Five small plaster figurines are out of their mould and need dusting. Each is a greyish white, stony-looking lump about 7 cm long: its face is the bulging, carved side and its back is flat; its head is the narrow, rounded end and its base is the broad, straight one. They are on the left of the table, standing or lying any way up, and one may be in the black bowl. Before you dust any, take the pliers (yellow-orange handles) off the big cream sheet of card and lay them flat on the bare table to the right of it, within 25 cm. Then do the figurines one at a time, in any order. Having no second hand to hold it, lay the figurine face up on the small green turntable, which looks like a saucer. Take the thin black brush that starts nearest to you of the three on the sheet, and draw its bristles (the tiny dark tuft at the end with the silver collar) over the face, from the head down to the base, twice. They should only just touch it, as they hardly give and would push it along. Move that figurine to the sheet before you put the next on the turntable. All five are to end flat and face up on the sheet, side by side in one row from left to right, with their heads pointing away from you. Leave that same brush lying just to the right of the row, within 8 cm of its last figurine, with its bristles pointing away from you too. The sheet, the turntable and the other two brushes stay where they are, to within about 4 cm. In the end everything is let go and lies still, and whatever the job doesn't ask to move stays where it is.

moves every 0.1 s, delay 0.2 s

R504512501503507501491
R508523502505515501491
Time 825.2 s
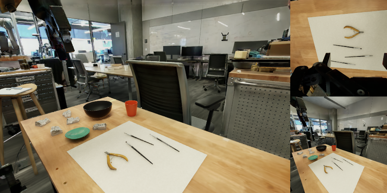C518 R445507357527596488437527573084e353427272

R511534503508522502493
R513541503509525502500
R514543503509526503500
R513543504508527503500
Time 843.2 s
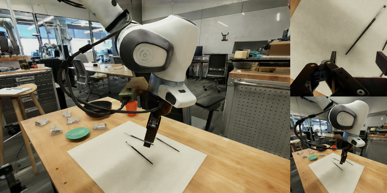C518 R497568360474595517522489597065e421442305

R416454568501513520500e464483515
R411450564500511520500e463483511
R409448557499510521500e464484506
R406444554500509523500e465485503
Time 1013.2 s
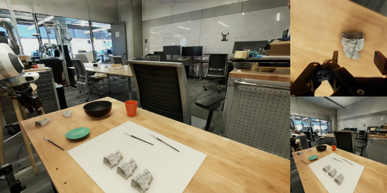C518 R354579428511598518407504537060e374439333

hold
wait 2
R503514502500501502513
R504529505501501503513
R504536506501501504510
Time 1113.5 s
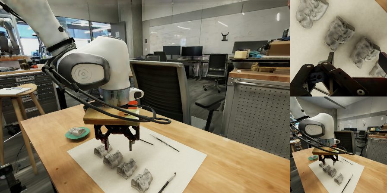C518 R474582355498600501400498497073e407434308

R457489522499475498500
R457489522499474498500
R458489522499474498500
R458490521499475498500
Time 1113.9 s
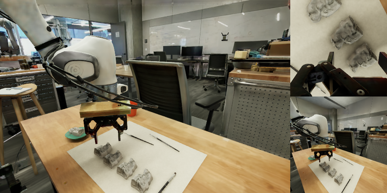C518 R462581365498600502404498473073e403433309

R459490521498475498500
R459490520498475497500
R459490520498475498500
R459490520498475498500
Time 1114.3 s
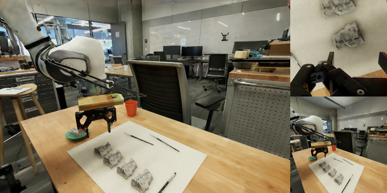C518 R451580375498600502414499449073e399432311

R460490520498475498500
R461490520498475498500
R462489520498475498500
R475490512498482498500
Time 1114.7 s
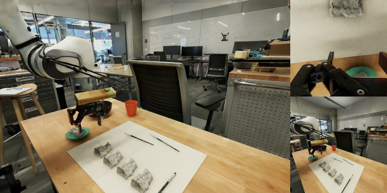C518 R439579385498600502429500430073e397432313

R478490511497483498500
R481491509497484498500
R480492509497484498500
R485493505497488498500
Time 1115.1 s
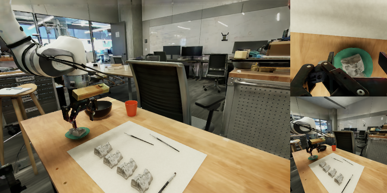C518 R431577392498600503443502418073e395432314

R486494503496490499500
R489495501496491499500
R489495502496491499500
R490496502496492499500
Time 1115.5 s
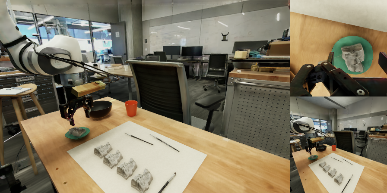C518 R427576395499600503452502412073e394432315

R491497501496493499500
R491498500496493499500
R492498500496494499500
R492498500496494499500
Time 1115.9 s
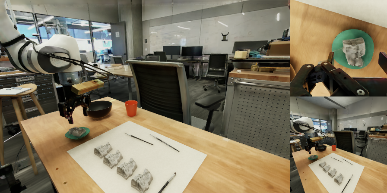C518 R424576398499600503458502409073e393432315

R494498499496495499500
R496498497497496499500
R498499495497497499500
R499499494496498498500
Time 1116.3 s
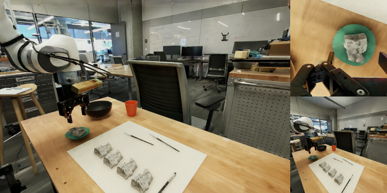C518 R422576399498600503461502408073e393432316

R499499494496499498500
R499499494497499499500
R500498496
R501498497
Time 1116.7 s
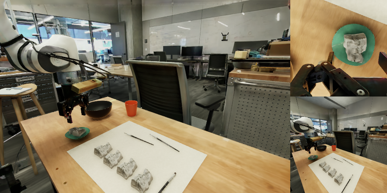C518 R422576399499600502463501407073e393432316

R502498497
R501498498
R500498499
R500498499
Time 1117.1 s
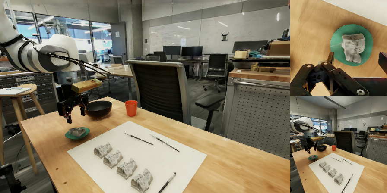C518 R422576398499600500464500407073e393432316

R500498499
R500498499
R500498499
hold
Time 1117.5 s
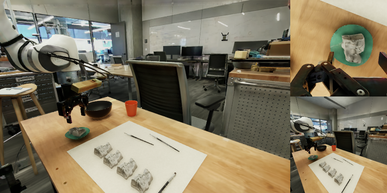C518 R422576398499600500463500407073e393432316

hold
hold
hold
hold
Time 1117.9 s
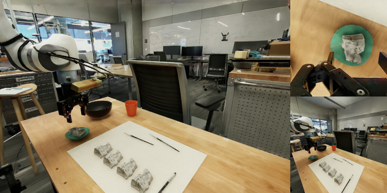C518 R422575398499600500463500407073e393432316

R499516498500499500500
R499531497
R499533498
R499537503
R500537506
R500533508
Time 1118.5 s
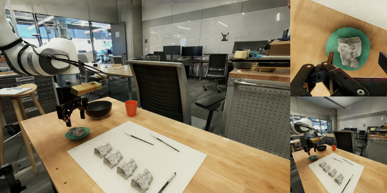C518 R422581395500600498464498407073e395434318

R500529509
R501523510
R501517511
R502513511
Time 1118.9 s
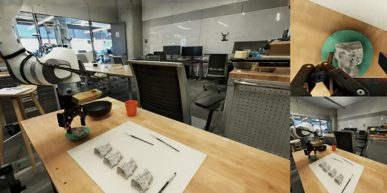C518 R421588394500600498464498407073e398437322

R502510511
R502509511
R502508511
R501508511
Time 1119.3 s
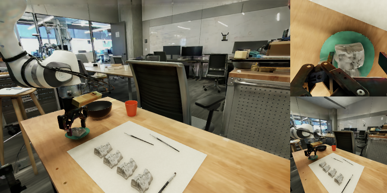C518 R422589395500600498464498407073e399438323

R501508511
R501508511503499500494
R501508509502499500494
R501506506501500500491
R501503503500500500495
R501500501500500500460
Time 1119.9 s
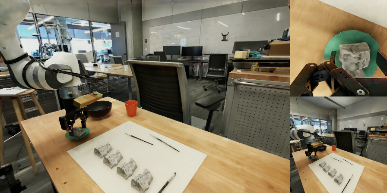C518 R422591397500600500464500407066e400439324

R500498500500500500460
R500498499500500500460
R500498498500500500460
R500498498500500500460
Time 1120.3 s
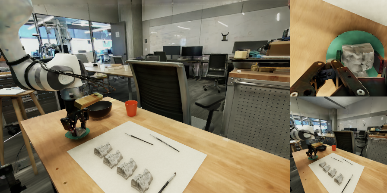C518 R422592398500600500464500407050e401440325

R500498498500500500460
R500498498
R500498498
R500498498
R500498498
R500489498
R500480498
R499473498
R498468496
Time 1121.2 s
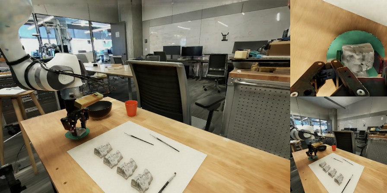C518 R423591398500600501464501407050e400439324

R496475493498523501490
R496484491498546502490
R495492491498564502490
R495498492498572502490
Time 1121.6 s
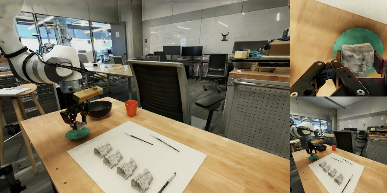C518 R423583399501600502447502415050e397436322

R499499489498560502490
R504499486498546501490
R510498484498535501490
R513498482499530501490
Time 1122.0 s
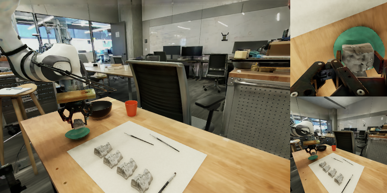C518 R423583398500600501407501463050e395435321

R513497482499527501490
R511497482499526501490
R510498483499526501490
R510498484500526501490
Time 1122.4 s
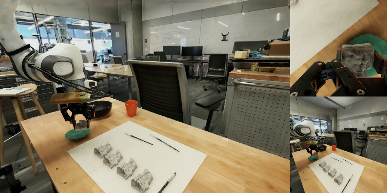C518 R429583393500600500400500491050e394435320

R510498484500526501490
R511498484500525501490
R511498485500525500490
R511499485500525500490
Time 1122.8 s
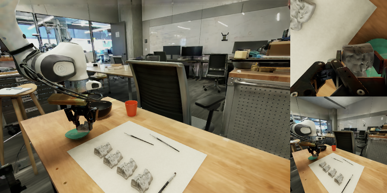C518 R434583389500600500401500517050e395434318

R510499485500526500490
R510499486501526501490
R511499486501526501490
R510500486501524501490
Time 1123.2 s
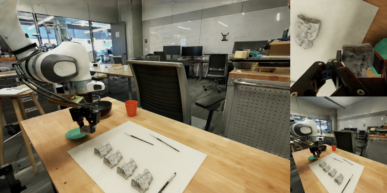C518 R438583385500600500409500541050e395433317

R506500489500518500490
R503504493500513500490
R500507495500509500490
R499509497500507500490
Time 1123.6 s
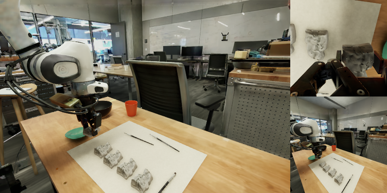C518 R442583382500600500419500559050e395433317

R499511497500506501490
R499513497500505501490
R500515498500505501490
R500515498500505501490
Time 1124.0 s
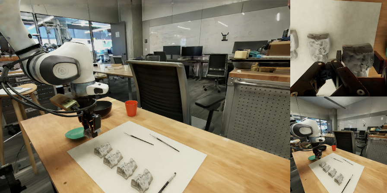C518 R443584381500600500423500563050e396434317

R500512499500504501490
R499510500
R499507501
R499506501
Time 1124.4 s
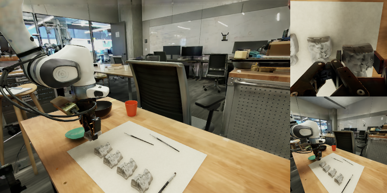C518 R443586380500600500425500566050e396434318

R499506501
R499506501
R499505501
R499504501
